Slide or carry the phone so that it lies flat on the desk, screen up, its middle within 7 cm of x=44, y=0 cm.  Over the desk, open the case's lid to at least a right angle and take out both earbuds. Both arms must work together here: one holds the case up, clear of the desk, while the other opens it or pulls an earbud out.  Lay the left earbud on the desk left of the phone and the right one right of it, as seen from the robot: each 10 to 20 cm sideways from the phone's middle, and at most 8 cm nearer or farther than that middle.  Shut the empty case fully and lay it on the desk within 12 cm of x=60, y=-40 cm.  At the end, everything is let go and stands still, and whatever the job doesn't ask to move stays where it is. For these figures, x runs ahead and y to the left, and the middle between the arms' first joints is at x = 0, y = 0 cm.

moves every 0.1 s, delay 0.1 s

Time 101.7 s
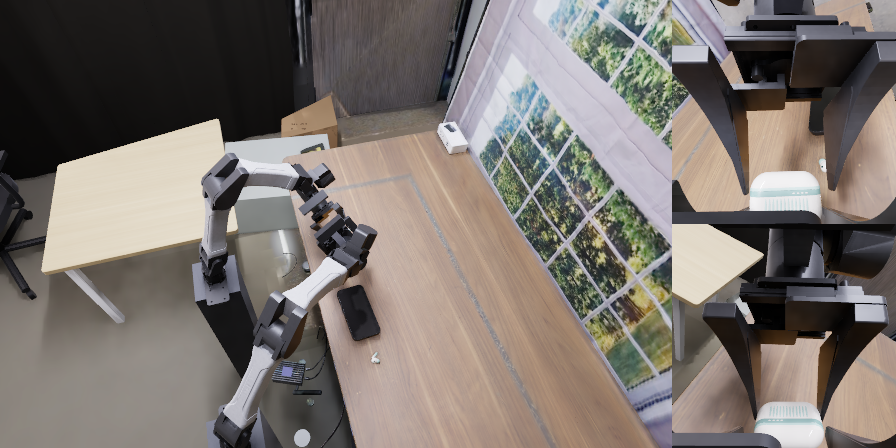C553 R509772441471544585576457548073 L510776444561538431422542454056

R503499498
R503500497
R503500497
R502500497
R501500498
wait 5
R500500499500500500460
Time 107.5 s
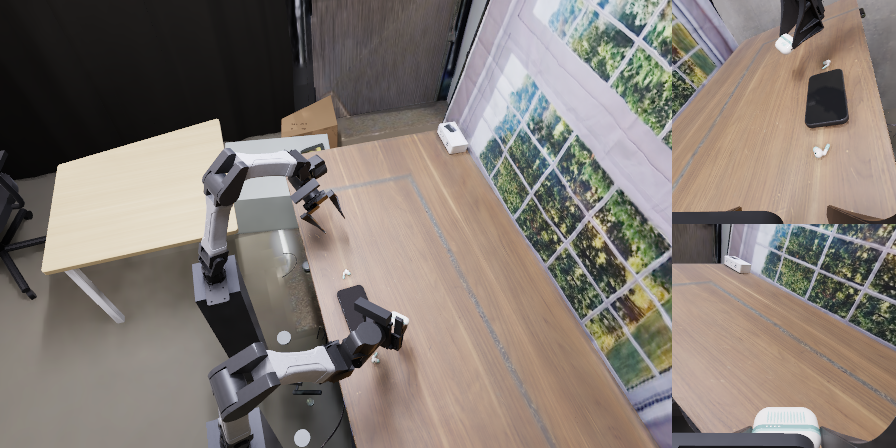C553 R546768368563527573577477441058 L503772451561537430421541454074

R528488462509519498490
R528490462509519498490
R527492463508519499490
R527498463508519500490
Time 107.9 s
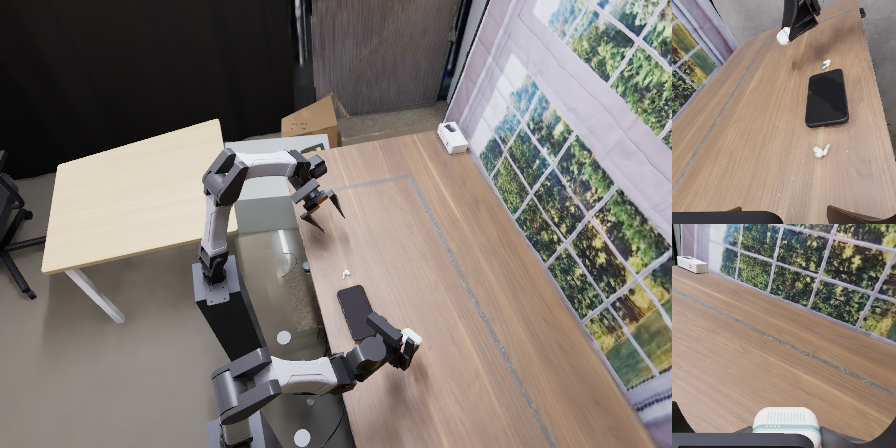C553 R553768355576524561565481426058 L503772451561537430421542454074

R527504462508520501490
R525507465507519501490
R526512464507520502490
R526513463507521502490
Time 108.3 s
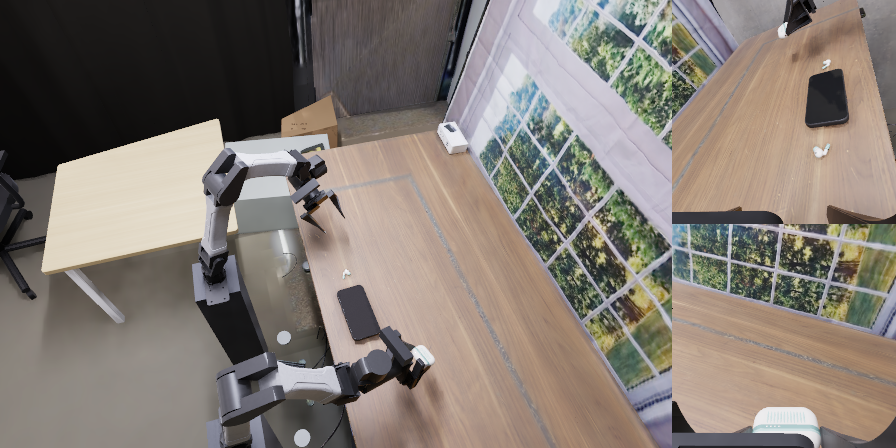C553 R560769344586522547550486414057 L503772451561537430421542454074

R525510467507519501490
R527509466508520501490
R529507465508522500490
R527501472507519499490
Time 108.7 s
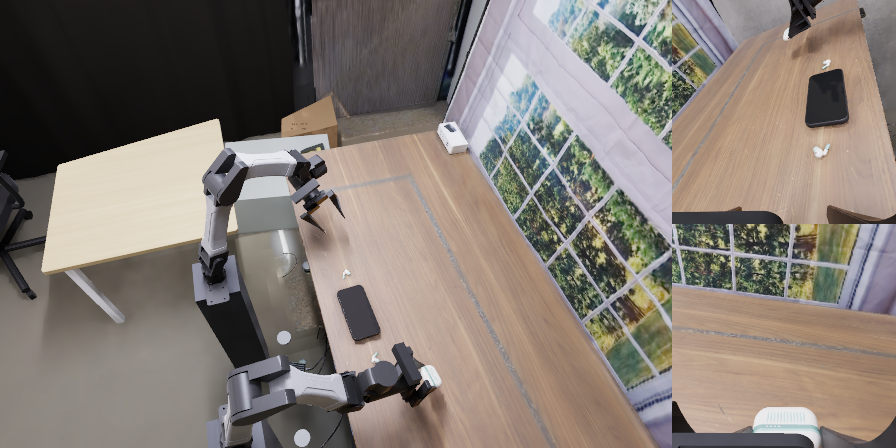C553 R564776333591527531534492406057 L503772451561537430421542454074

R528502470507518498490
R529504469507518497490
R527504472506516497490
R525511473505511497490
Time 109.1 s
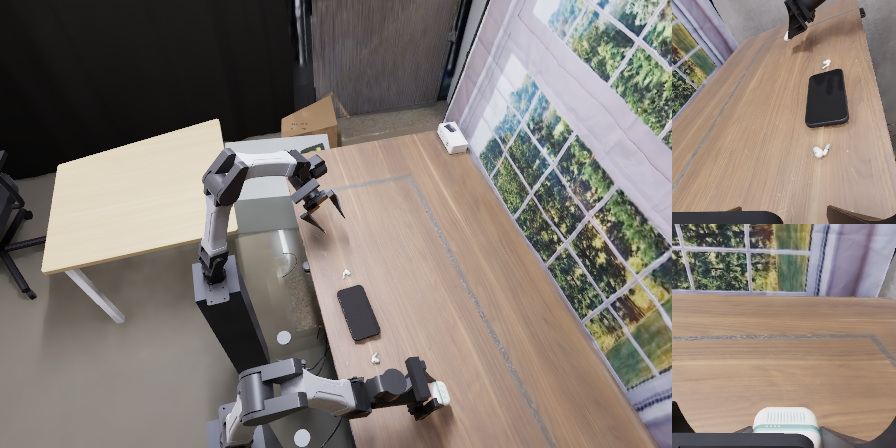C553 R570780324595528516517497402057 L503772451561537430421542454074

R523512477504506496490
R524511479503503495490
R522507484503501495490
R519503493503500494490
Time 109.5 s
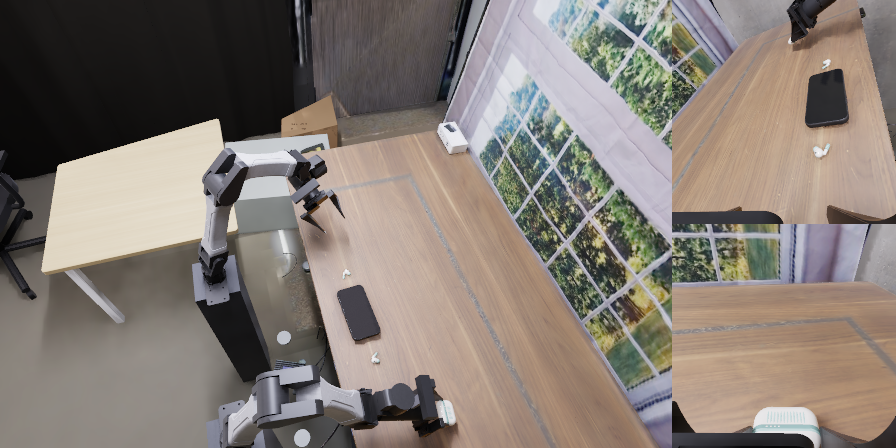C553 R573788314595531507508498400057 L503772451561538430421541454074

R517499500503498493490
R516498502502498493490
R515499501502498494490
R514498500502499494490
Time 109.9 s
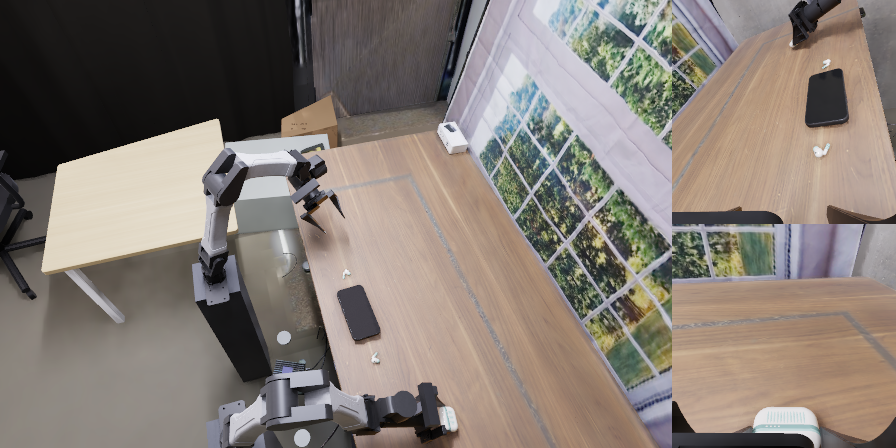C553 R575792313595530507508499400057 L503772451561538430421541454074

R514498500502499494490
R513499501502499494490
R512500502502498494490
R512499502502499495490
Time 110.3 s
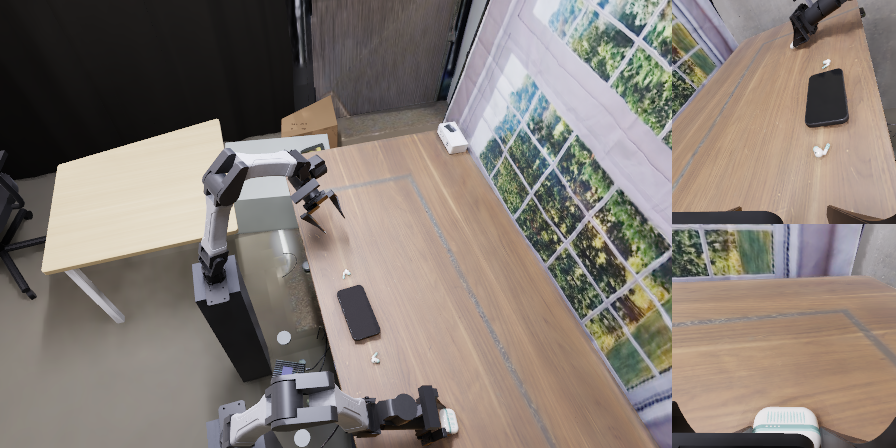C553 R576794312595529507508499400057 L503772451561538430421541454074

R510499502502499496490
R509499502501499497490
R509499502501499497490
R509499502501499497490
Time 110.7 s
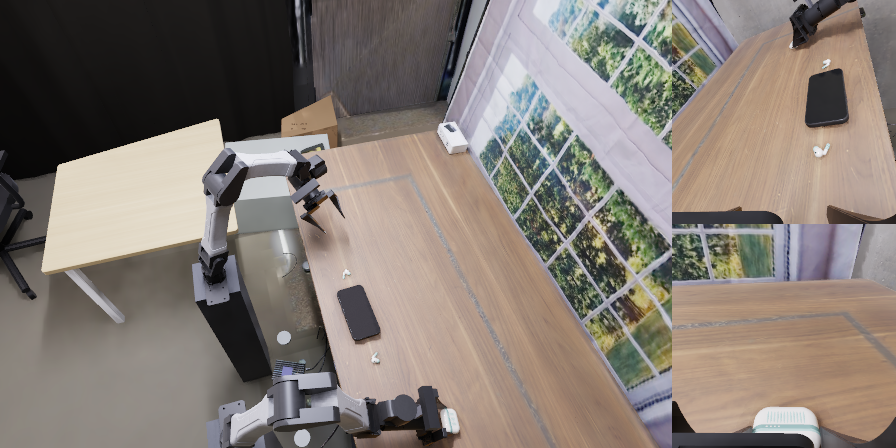C553 R576794312596527507508499400057 L503772451561538430421541454074

R509499502501499497490
R507499502
R503499501
hold
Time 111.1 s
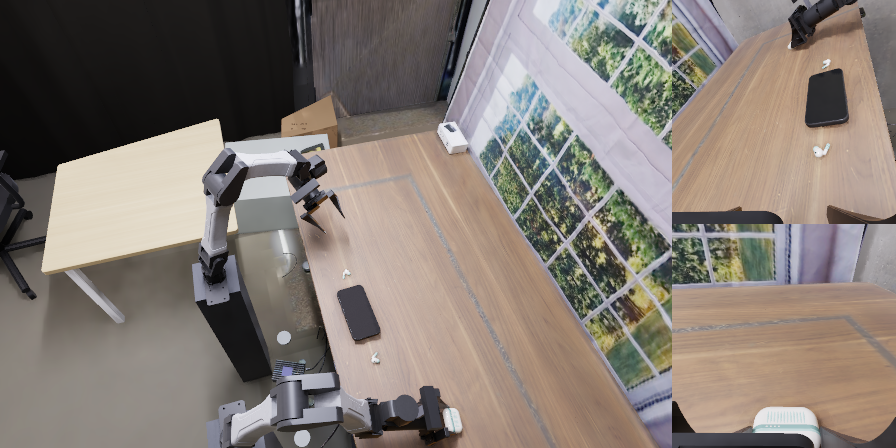C553 R578794312596525508508500400057 L503772451561538430421541454074

hold
R501499500501500500517
R501499500501500500517
R501499500500500500517
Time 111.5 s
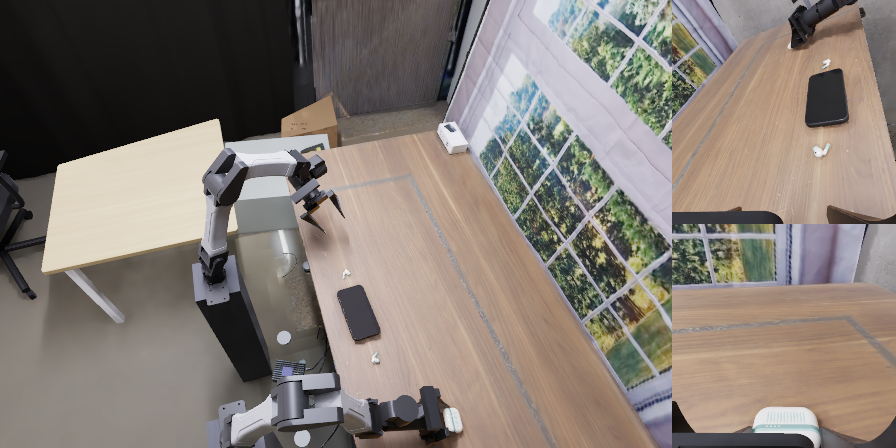C553 R579794312596525509509500400065 L503772451561538430421541454074

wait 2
R499502500
R499502500
R500495500500500499500
R500489500
R502474500501500495500
R503459500501500492500
R483442498501500488500
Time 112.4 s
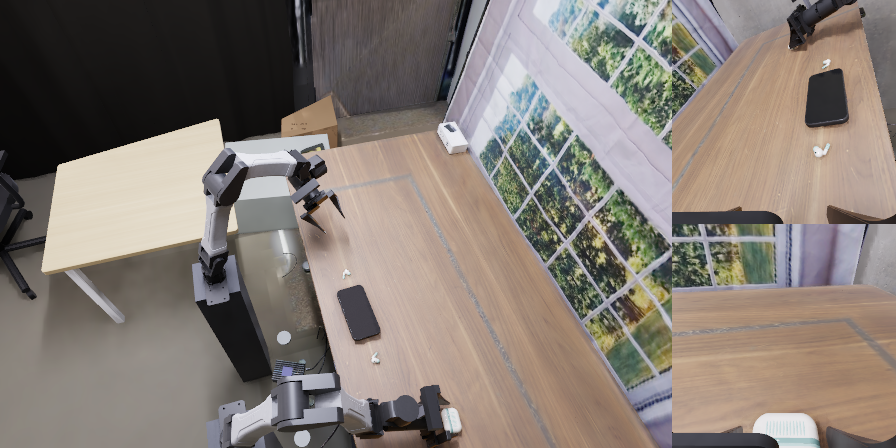C553 R579793312597524509509500400074 L503772451561538430421541454074

R464428497501500485500
R465441497501500488500
R481460498501500491500
R495483499501500495500
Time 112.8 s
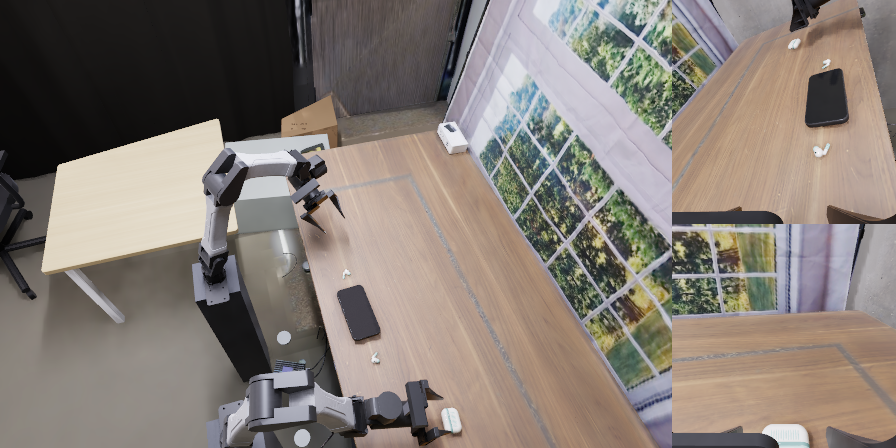C553 R572776312599513509509500400074 L503772451561538430421541454074

R494500499
R494502499
R494502499
R495501500
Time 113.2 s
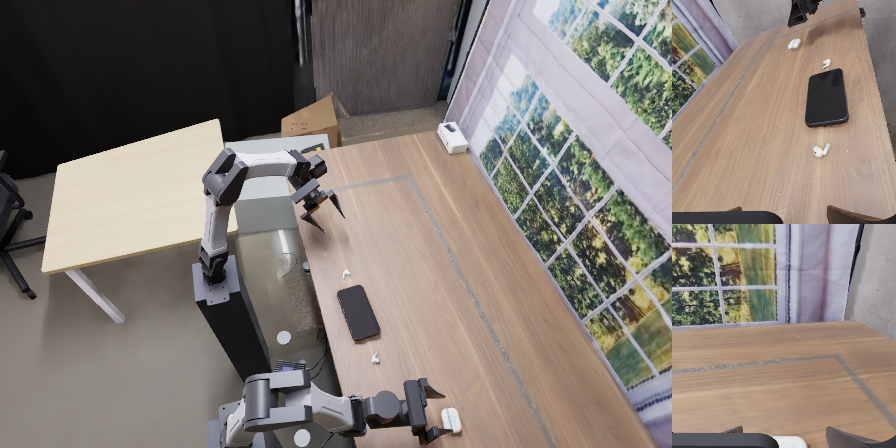C553 R572774312599511509509500400074 L503772451561538430421541454074

R497498500
R499495500
R499493500
R500493500
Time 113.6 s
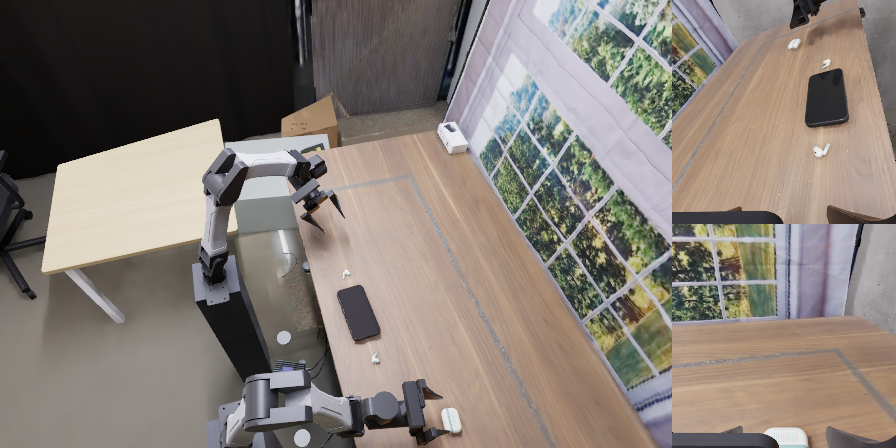C553 R570776312599512509509501400074 L503772451561538430421541454074

R500494500
R500497500
hold
hold
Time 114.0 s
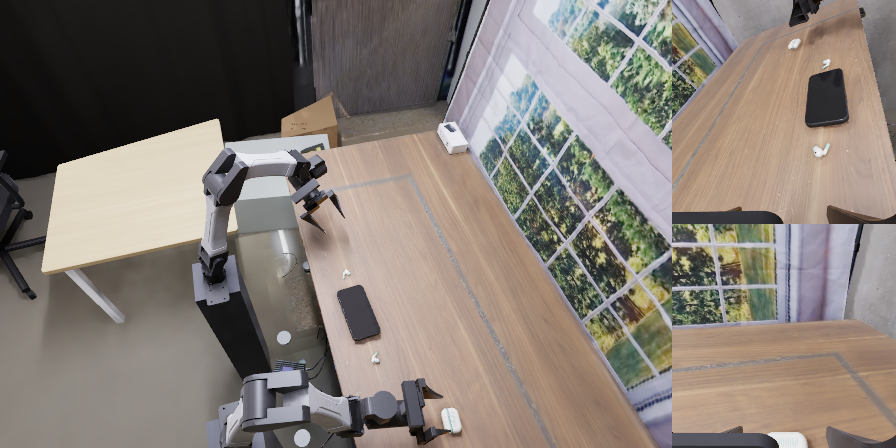C553 R570774312599511509509501400074 L503772451561538430421541454074

hold
hold
hold
hold
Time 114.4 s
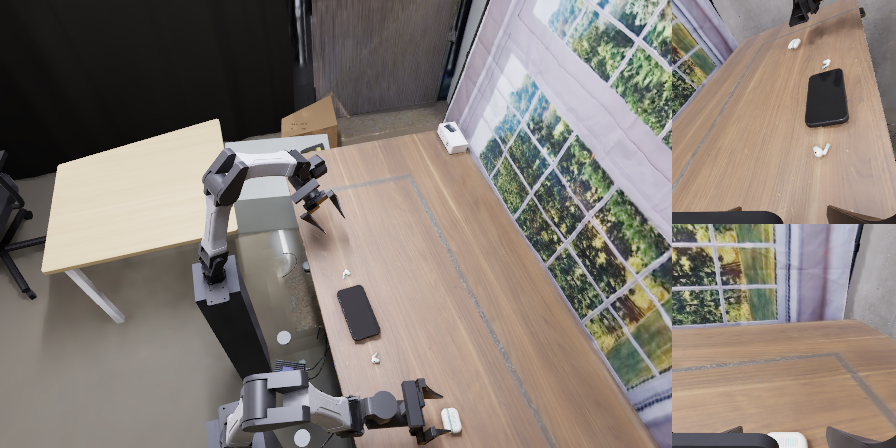C553 R570774312599511509509501400074 L503772451561538430421541454074

hold
hold
hold
hold
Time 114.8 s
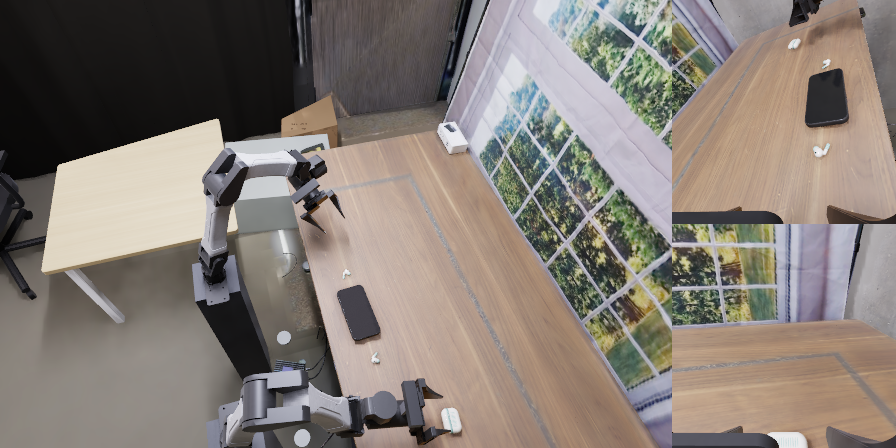C553 R570774312599511509509501400074 L503772451561538430421541454074

hold
hold
hold
hold
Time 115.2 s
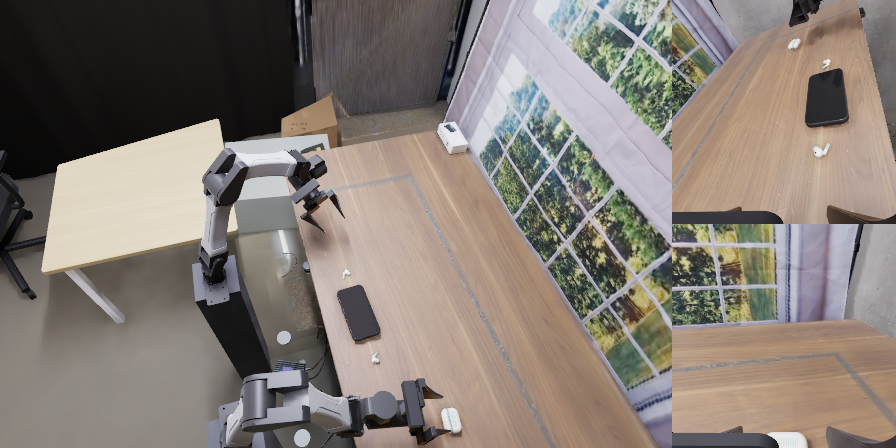C553 R570774312599511509509501400074 L503772451561538430421541454074

done
